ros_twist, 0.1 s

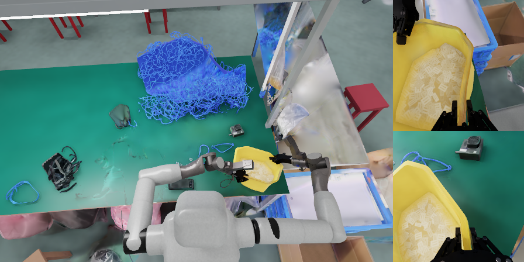R 412 -459 127, 45 53 -72, 54 -80 -26, 15. L 305 -286 127, -13 -72 -68, -99 17 1, 15. Camera -81 15 1359, 50 -3 -87, -7 -100 0

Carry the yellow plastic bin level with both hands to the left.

right_twist: {linear: {x: 0.009, y: -0.002, z: 0.031}, angular: {x: -0.01, y: -0.03, z: 0.00}}
right_gripper: {position: 0.000}
left_twist: {linear: {x: 0.010, y: -0.005, z: 0.036}, angular: {x: 0.00, y: 0.00, z: 0.00}}
left_gripper: {position: 0.000}
